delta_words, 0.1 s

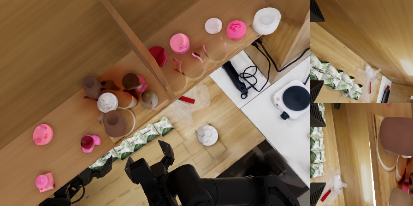R -243 957 108, -39 63 67, 88 4 47, 104. L -482 1180 136, 36 57 73, 90 0 -44, 108. Camera 1309, -20 94 26, 98 21 0

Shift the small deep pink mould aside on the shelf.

R left 28 up 52 near 9 tipaway 1 ccw 3 close 1
